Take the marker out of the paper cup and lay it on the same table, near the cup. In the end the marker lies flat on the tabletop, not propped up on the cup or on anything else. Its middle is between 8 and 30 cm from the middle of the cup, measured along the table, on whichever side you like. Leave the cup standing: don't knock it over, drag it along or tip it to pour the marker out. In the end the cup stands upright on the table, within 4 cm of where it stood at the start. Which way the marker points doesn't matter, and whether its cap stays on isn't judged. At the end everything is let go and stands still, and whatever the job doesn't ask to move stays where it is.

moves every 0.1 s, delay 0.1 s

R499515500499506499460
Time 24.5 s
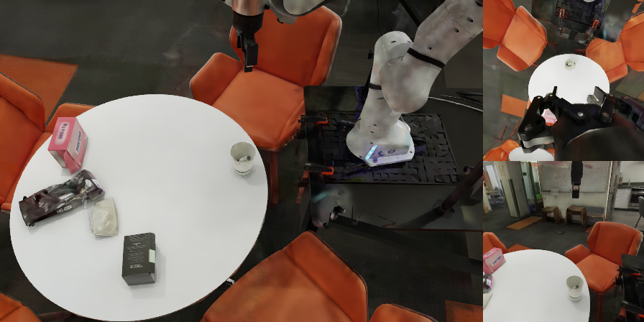C557 R503688452495600501522502402088e626613451

R498530500499511497460
R497536500498513497460
R494542500498516497460
R493545499497518497468
R493543499497518498478
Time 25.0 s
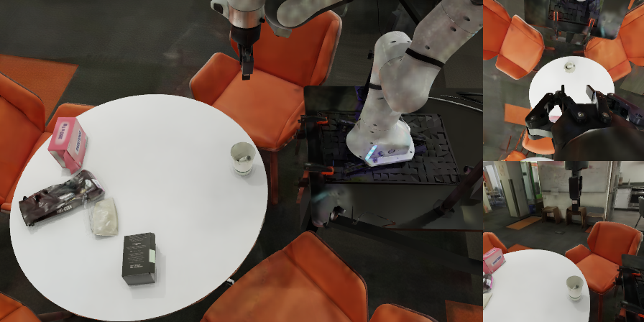C557 R503700452500600500507500400046e622612450

R493545499497519498487
R494546499498520498500
R494543499498519498500
R494545499498519497500
R494546499497520497500
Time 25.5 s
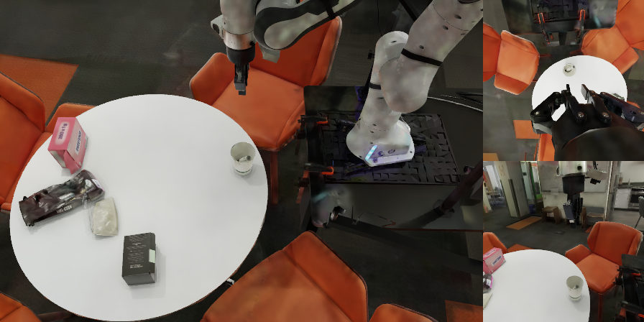C557 R503717451505600498485499401033e612611450

R494544499497519497500
R494546499497519497500
R494547499497520497500
R494544499498519498500
R495545499498519497500
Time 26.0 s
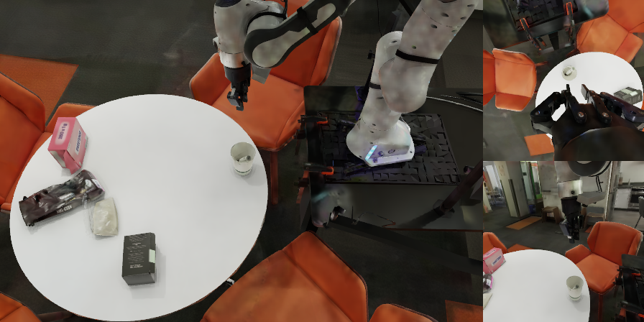C557 R502734451510599493463497407033e601612450

R495546498498520497500
R495544498498519497500
R495546498498519497500
R495547498497520497500
R495545498497519498500
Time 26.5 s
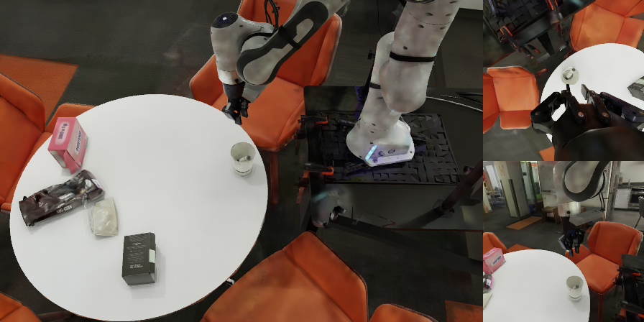C557 R501751450513598488443498418033e588614451

R496546498498519497500
R497546498498519497500
R497543498498518497500
R496531498499514498500
R495526499499512499500
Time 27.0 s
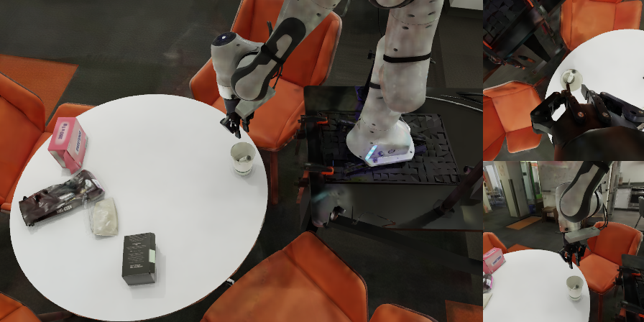C557 R503767449515597483428499431033e576618452

R493521498499511499500
R492519498499511500500
R492517498499510500500
R492515499499508500500
R492513499499507500500
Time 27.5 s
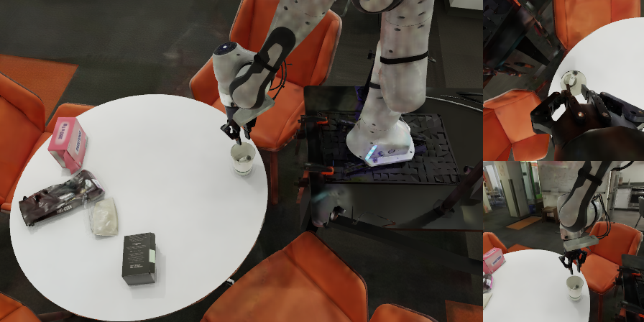C557 R503774448516597481421501438033e570621452

R491511499499507500500
R491511499499507500500
R492511499499507500500
R492509500499506501500
R492506500499505501500
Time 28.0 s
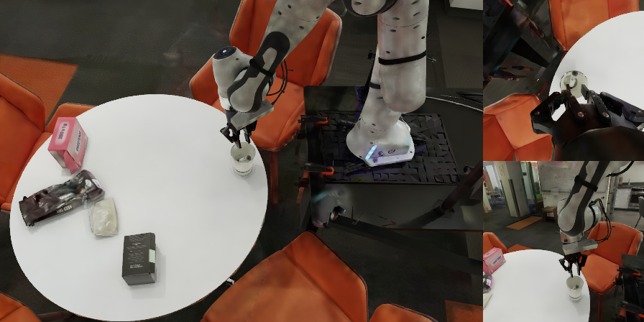C557 R503778448516597479418501443033e566623452

R492503500499504501500
R492501500499503501500
R492501500
R492500500
R494501501
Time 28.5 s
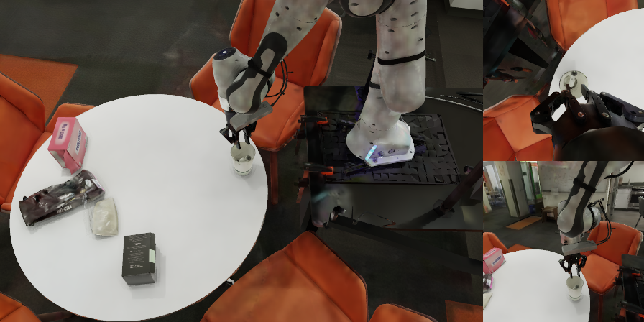C557 R502778448515596478417501444033e565624453

R496501501
R498501500
hold
hold
hold
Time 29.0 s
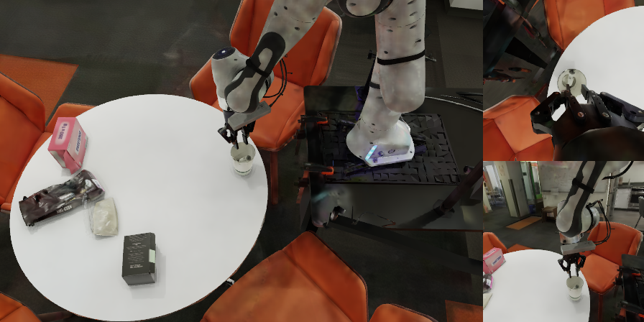C557 R501779448514596478416500445033e563625453

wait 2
R504507498501499500500
R508515495
R510527492
R512536491
R512537492
R511535494
R508527496500497501500
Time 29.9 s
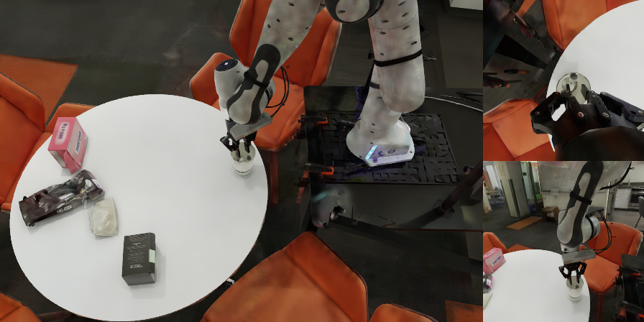C557 R503790444515597479415501447033e558629453

R505520497500497501500
R503512499499497501500
R501506500499497501500
R500502501499497501467
R499501501499497501467
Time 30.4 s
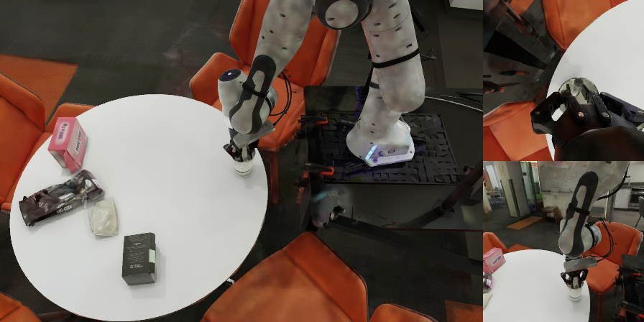C557 R505795443515597479416501446031e554632453

R499500501499497501469
R500500501499497501479
R500500501500498500483
R500501501500499500483
R500501501500499500483
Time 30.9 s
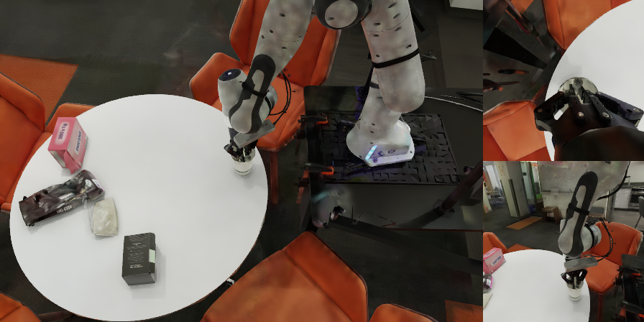C557 R505795444514597479417500445017e554632453

R501500501
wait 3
R502493500
R504486499
R508472496
R511459494
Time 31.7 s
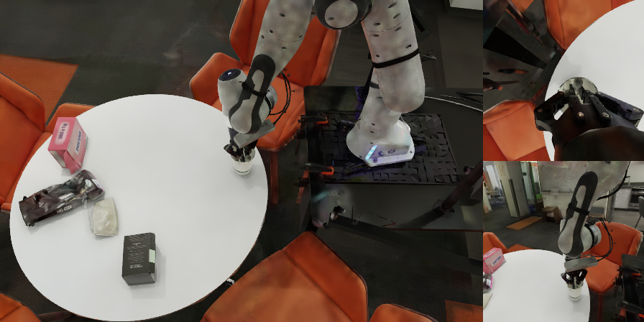C557 R504794444514597479417500444017e556631453

R516441490
R521428487
R524422482506501502490
R527420480512501505490
R528441484511501504490
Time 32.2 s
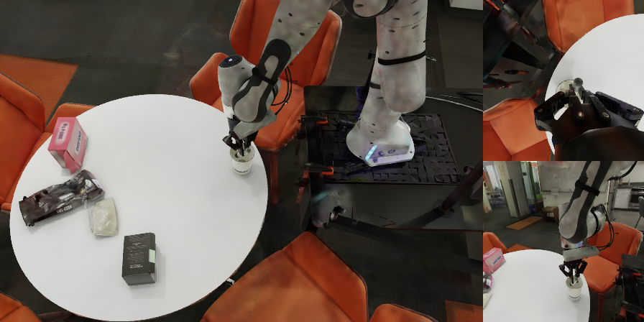C557 R504775439510598481418498443017e569622450

R527461489507501502490
R524480498504502499490
R519491504503502498490
R515496505502502497490
R512496503502501497490
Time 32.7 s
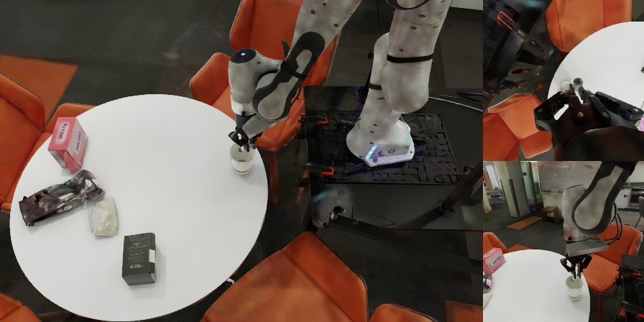C557 R508766436507599486417498444017e583615448

R509495501
R506494499
R503495499
R502497499
hold
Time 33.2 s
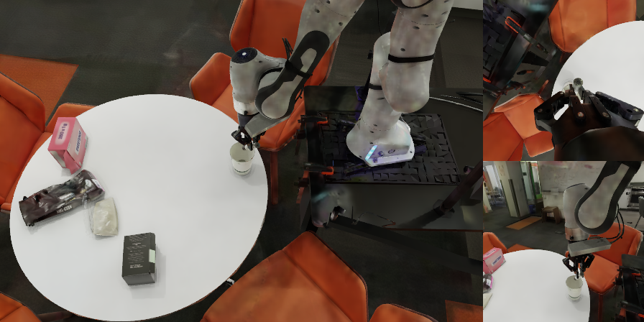C557 R511765437509599487417500444017e585615448

hold
R499502501
R499502500
R499502500
R499502500
R499502500
R499502500
R499502500
R499502500
R486503492505500504490
R473505484510500507490
R467505480512501509490
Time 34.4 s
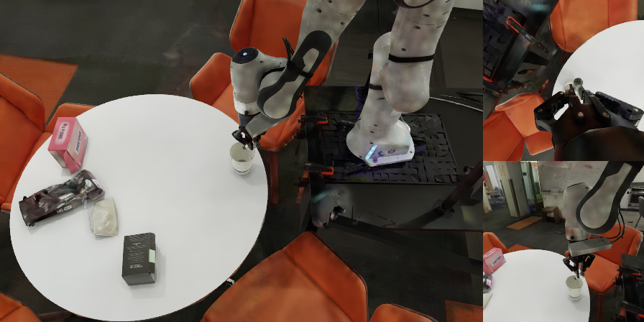C557 R510765437507599492417502444017e584615447

R460510473513501511490
R456515472514501512490
R456517474513501511490
R456522475513501511490
R454526475514502512490
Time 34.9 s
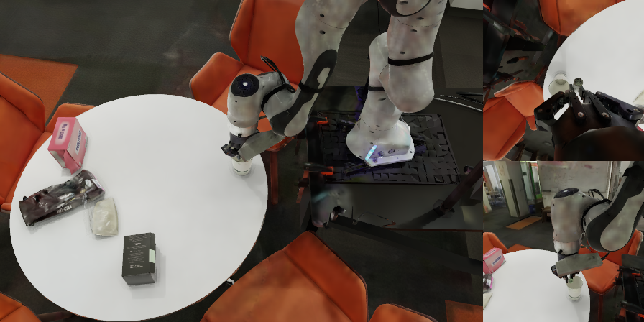C557 R498768428495599512418502443017e577618442

R456527477513501512490
R457532476513501512490
R458535476513501512490
R461535478513501511490
R463539479514501511490
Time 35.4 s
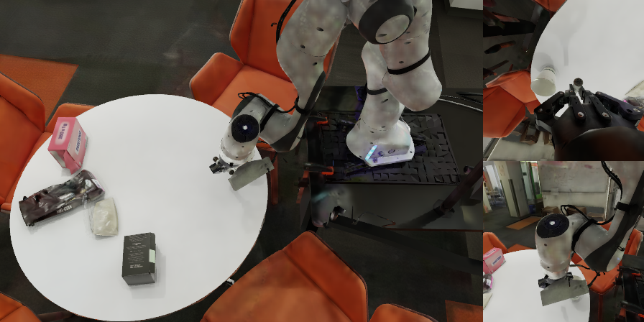C557 R486777421481594530417501444017e566627430

R465542482516500512490
R467540484516500511490
R470544485516500512490
R472546486516500512490
R474545487515500511490
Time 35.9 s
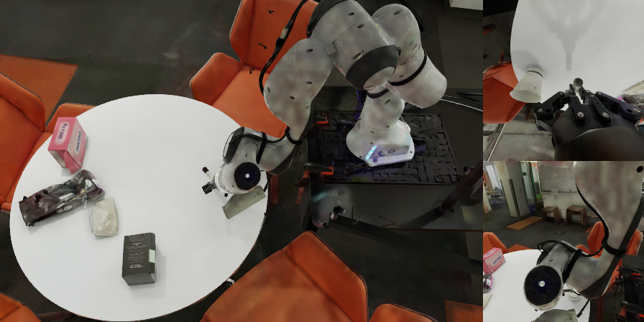C557 R478791416469582547417501445017e558641412

R479543489512500509490
R482538491508499507490
R485531493505499505490
R487525495503499503490
R490520496502500502490
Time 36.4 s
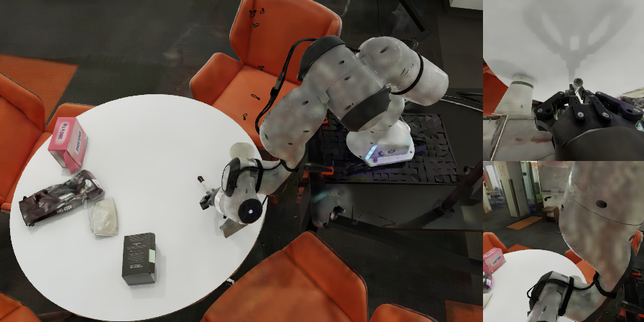C557 R474804414463574556417501445017e556655400

R492515495
R494513495
R496513495e500516490
R498514495e501516490
R499516495
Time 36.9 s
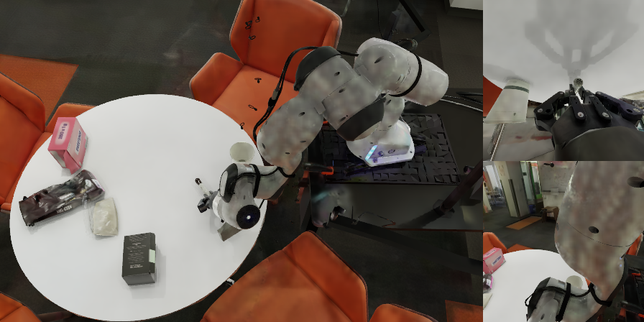C557 R472807415462572558417501444017e554660398

R500516493
R501514493
R500511493
R501509493
R501508493
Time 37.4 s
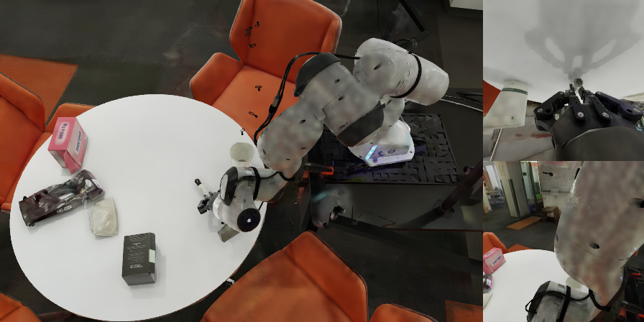C557 R472809415461571558417501444017e554663397

R501508493
R501508494
R501506496
R500503498
hold
